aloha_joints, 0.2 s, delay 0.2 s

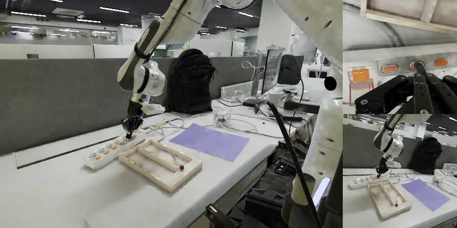R joints 7 44 5 -103 28 156 -34, 671 150 60, 14 26 -95, -32 92 21, 0. Camera -6 516 407, 70 -65 -31, -68 -73 0
[0.116, 0.764, 0.081, -1.796, 0.492, 2.718, -0.595, 0.00]

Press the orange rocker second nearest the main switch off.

[0.101, 0.727, 0.070, -1.805, 0.482, 2.683, -0.601, 0.00]
